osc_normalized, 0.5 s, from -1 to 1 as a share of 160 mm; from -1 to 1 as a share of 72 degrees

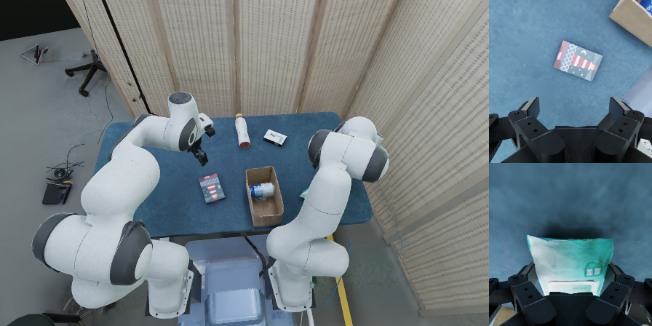R 393 -503 39, -26 42 -87, -84 -54 0, 79. L 398 126 303, 0 0 -100, -78 -62 0, 85. Camera -197 -32 1198, 53 -4 -85, -4 -100 1

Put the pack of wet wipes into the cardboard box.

[-0.042, 0.067, 0.564, -0.272, -0.154, -0.019, 0.09, 0.000, 0.000, 0.000, 0.000, 0.000, 0.000, -1.00]
